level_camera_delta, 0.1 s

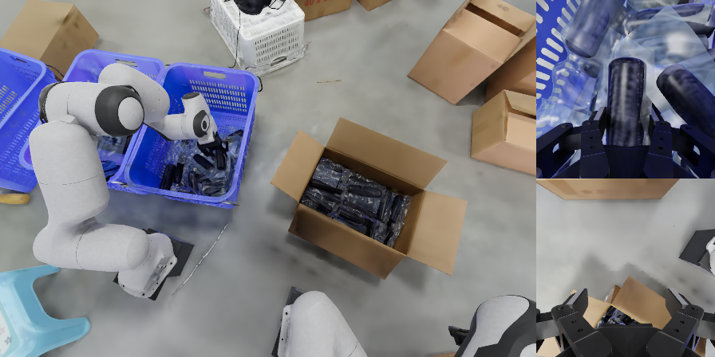R 474 647 -142, 2 100 -1, -99 2 -12, 85. L -232 1055 484, 18 92 -35, -97 11 -21, 43. Camera 1134, 0 94 33, 100 0 0

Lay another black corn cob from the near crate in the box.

R500500500500500500500 L499447499500500500460
